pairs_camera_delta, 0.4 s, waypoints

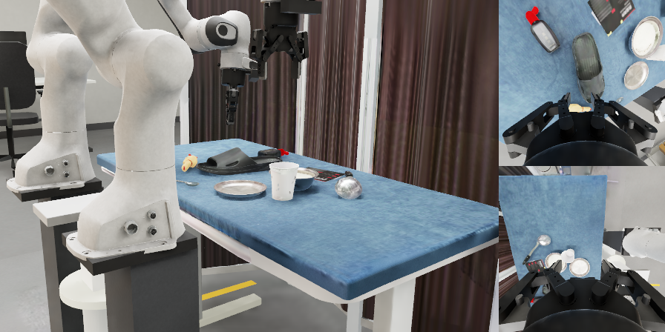R 67 -199 1106, -1 98 22, -81 12 -57, 85. L -59 -147 1578, -7 100 2, 11 3 -99, 45. Camera 377, 1 -97 -24

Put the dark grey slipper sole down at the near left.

L: position x=+35 y=+27 z=+16 rotation rx=-1.3 ry=-11.0 rz=-1.0 grip=-6
